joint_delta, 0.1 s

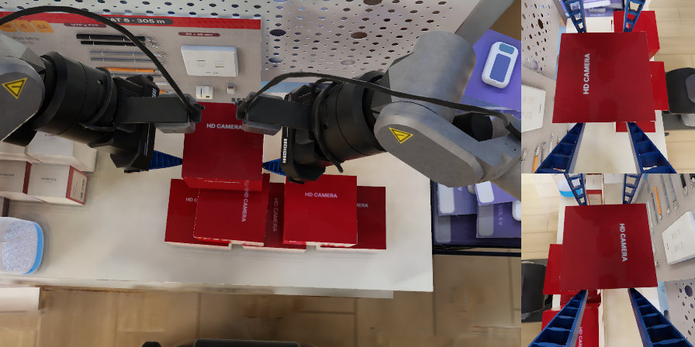R joints -73 -57 50 -103 82 -71 62, 384 -14 258, 1 55 -84, 100 -2 0, 51. L joints -74 73 -59 -99 -61 -66 -37, 386 113 257, -1 -58 -81, -100 0 1, 51. Camera 198 -8 994, 19 1 -98, 4 -100 0

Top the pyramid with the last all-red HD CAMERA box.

R518476486465487511501499 L500502504463500523473499
